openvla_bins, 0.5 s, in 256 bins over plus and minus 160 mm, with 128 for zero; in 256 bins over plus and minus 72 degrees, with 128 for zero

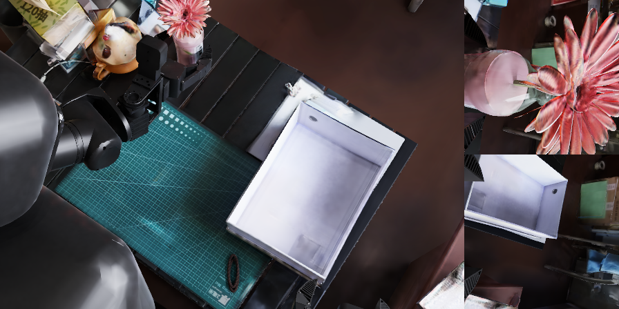R 178 206 892, 27 -51 82, 95 29 -13, 94. L -83 -236 1199, 42 -69 59, 90 41 -16, 76. Camera 1139, 0 -35 -94

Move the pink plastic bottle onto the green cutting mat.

128 128 128 128 128 128 255 128 127 128 127 128 127 188
